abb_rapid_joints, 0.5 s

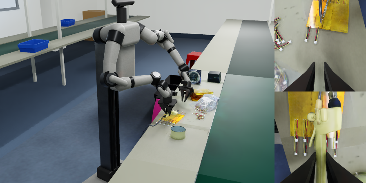R joints -13 31 -62 -118 -46 56 -68, 358 20 69, -3 23 -97, 99 11 -1, 17. L joints 27 89 -6 -108 24 -21 -44, 327 286 61, 16 -69 -71, -97 -23 0, 15. Torso joints 708. Base. Camera 1158 -1451 818, -54 77 -34, 82 57 0
T_ROB_R: MoveAbsJ [-12.7,30.8,-62.3,-117.6,-46.1,56.0,-68.0], vmax, fine, tool0;
T_ROB_R: g_MoveTo 16.9;
T_ROB_L: MoveAbsJ [27.4,88.7,-6.1,-108.2,23.5,-20.7,-43.7], vmax, fine, tool0;
T_ROB_L: g_MoveTo 14.7;
Set_torso [707.8];
Set_base [0.0,0.0,0.0];

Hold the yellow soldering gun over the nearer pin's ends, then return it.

T_ROB_R: MoveAbsJ [-12.8,30.7,-61.9,-116.6,-46.2,56.1,-68.1], vmax, fine, tool0;
T_ROB_R: g_MoveTo 0.0;
T_ROB_L: g_MoveTo 14.8;
